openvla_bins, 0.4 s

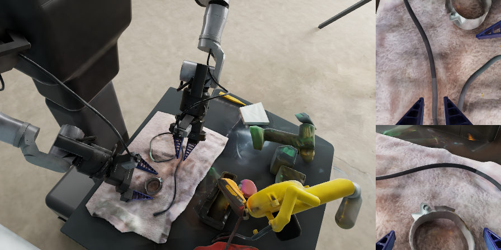R -111 190 847, 85 39 36, -10 79 -61, 84. L -22 108 893, -25 95 20, -93 -29 22, 21. Camera 804, 0 -62 -79

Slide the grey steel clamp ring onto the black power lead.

130 131 131 128 128 128 204 128 131 132 128 128 128 52
